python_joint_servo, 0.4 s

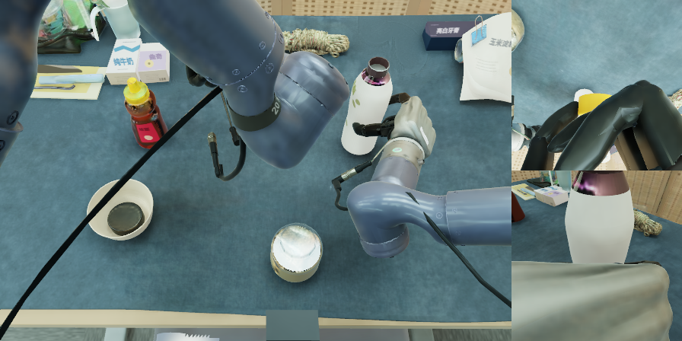R joints 58 -115 30 -76 -10 89 -8, 500 -141 97, 64 65 -41, 71 -70 0, 63, tips -16 85 130, -24 137 143, -35 75 101, -46 77 80, -64 76 77. L joints -131 -81 6 -91 -79 69 35, 434 77 224, 17 -30 -94, 86 50 -1, 37, tips 3 91 124, 19 124 145, 28 73 100, 37 82 77, 52 86 66. Camera 4 10 706, 52 7 -85, 7 -100 -4
right.servo_j([1.016, -2.009, 0.522, -1.323, -0.168, 1.548, -0.137])
right.gripper.move(0.063)
right.move_thumb(-0.016, 0.085, 0.130)
right.move_index(-0.024, 0.137, 0.143)
right.move_middle(-0.035, 0.075, 0.101)
right.move_ring(-0.046, 0.077, 0.080)
right.move_little(-0.064, 0.076, 0.077)
left.servo_j([-2.292, -1.409, 0.098, -1.586, -1.385, 1.208, 0.617])
left.gripper.move(0.037)
left.move_thumb(0.003, 0.091, 0.124)
left.move_index(0.019, 0.124, 0.145)
left.move_middle(0.028, 0.073, 0.100)
left.move_ring(0.037, 0.082, 0.077)
left.move_little(0.052, 0.086, 0.066)

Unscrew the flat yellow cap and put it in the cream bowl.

right.gripper.move(0.019)
right.move_thumb(-0.016, 0.084, 0.130)
left.servo_j([-2.180, -1.451, 0.156, -1.744, -1.350, 1.269, 0.622])
left.gripper.move(0.000)
